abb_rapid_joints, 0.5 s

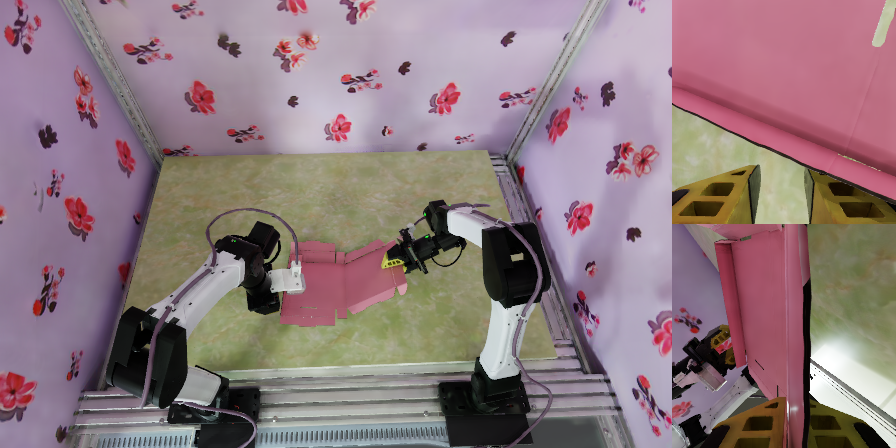R joints 9 115 73 -58 -64 22, 303 -104 97, -22 88 -43, -43 -48 -76, 2. L joints -23 82 57 -60 9 55, 219 181 95, 0 -18 -98, -98 -19 3, 26. Camera -150 43 986, 55 -2 -84, -3 -100 1
T_ROB_R: MoveAbsJ [8.8,115.4,73.2,-57.7,-63.9,21.7], vmax, fine, tool0;
T_ROB_R: g_MoveTo 1.7;
T_ROB_L: MoveAbsJ [-23.5,81.9,56.7,-59.9,9.5,55.5], vmax, fine, tool0;
T_ROB_L: g_MoveTo 25.6;

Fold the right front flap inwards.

T_ROB_R: MoveAbsJ [9.4,126.7,85.3,-59.5,-62.7,-4.2], vmax, fine, tool0;
T_ROB_R: g_MoveTo 0.0;
T_ROB_L: MoveAbsJ [-25.9,79.6,55.2,-57.4,7.0,46.4], vmax, fine, tool0;
T_ROB_L: g_MoveTo 26.5;
